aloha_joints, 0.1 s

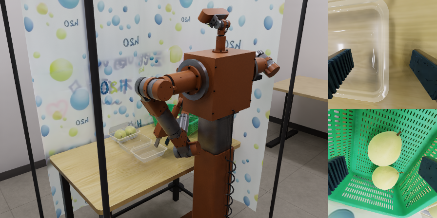R joints -59 112 -92 96 -23 -117 -35, 541 -296 138, 18 -1 -98, -56 82 -11, 87. L joints -84 -122 149 -92 46 110 -41, 354 37 55, 32 17 -93, 1 -98 -18, 69. Camera -779 960 802, 72 -60 -34, -64 -77 0
[-1.474, -2.128, 2.596, -1.608, 0.799, 1.913, -0.715, 0.79, -1.026, 1.956, -1.605, 1.667, -0.395, -2.043, -0.608, 0.99]

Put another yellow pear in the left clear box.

[-1.487, -2.161, 2.623, -1.643, 0.820, 1.988, -0.685, 0.90, -1.026, 1.956, -1.605, 1.667, -0.395, -2.043, -0.608, 1.00]
